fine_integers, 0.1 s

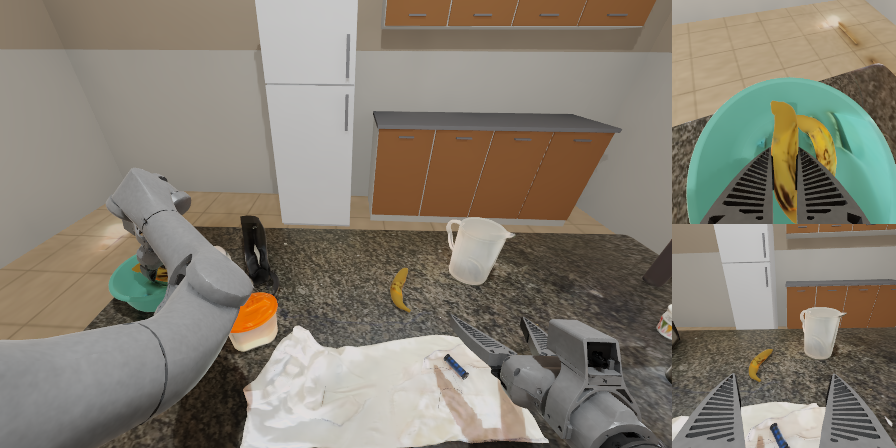R 208 -256 190, 92 0 -39, 0 -100 -2, 119. L 452 536 73, 24 46 -86, 92 -39 5, 31. Base. Camera -115 23 612, 84 1 -54, 1 -100 0
20756,-25621,19010,-26034,266,-17280,11887,45220,53565,7294,-23232,-15635,-6872,3054,0,0,0

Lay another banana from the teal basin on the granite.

20756,-25622,19017,-26033,266,-17280,11887,46213,53062,10346,-23594,-15067,-8241,2846,-24,-15,7
